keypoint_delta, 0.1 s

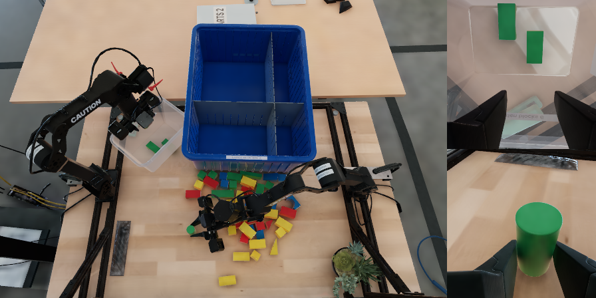R -112 1000 158, -86 45 -24, -27 0 96, 27. L -300 862 501, 3 100 4, -62 5 -78, 39. Camera 1037, -1 91 42, 100 1 0

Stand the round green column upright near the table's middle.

R500505500493500525507500474 L500500500503500503497500496
